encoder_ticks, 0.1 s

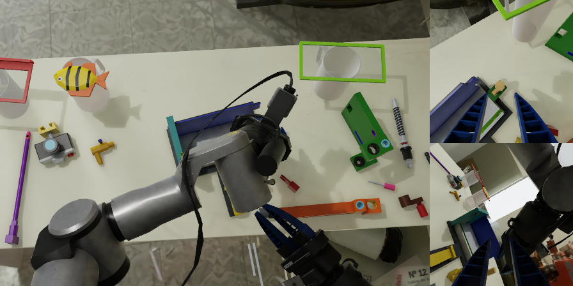R joints 26 -20 16 -104 44 -43 -105, 283 -60 174, 68 73 7, 30 -36 89, 29. L joints -53 15 -54 -83 20 68 50, 474 -76 101, 53 -27 -80, -47 -88 -1, 41. Camera 138 31 1125, 28 1 -96, 2 -100 0
2341,1819,2227,860,2546,1557,851,29,1442,2224,1436,1098,2280,2826,2617,41

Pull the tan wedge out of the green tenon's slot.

2341,1819,2227,860,2546,1557,851,30,1442,2226,1435,1099,2278,2826,2618,41
